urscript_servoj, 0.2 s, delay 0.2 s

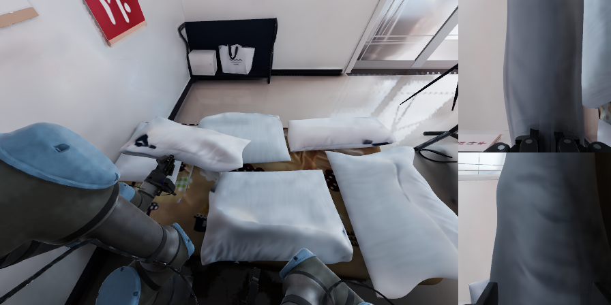R joints 49 -139 -132 -93 63 -88, 111 -70 119, 97 -25 4, 3 -1 -100, 87. L joints -37 -96 -146 -114 -24 -95, 509 358 302, 97 -25 1, 1 -3 -100, 15. Camera 68 -3 907, 62 11 -78, 12 -99 -5
servoj([0.8623, -2.4248, -2.2999, -1.6172, 1.0918, -1.5441]) # right
rq_move(1) # right
servoj([-0.6377, -1.6821, -2.5412, -1.9958, -0.4105, -1.6600]) # left
rq_move(213) # left

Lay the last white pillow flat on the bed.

rq_move(0) # right
servoj([-0.4913, -1.6156, -2.6376, -1.9470, -0.2468, -1.6930]) # left
rq_move(254) # left
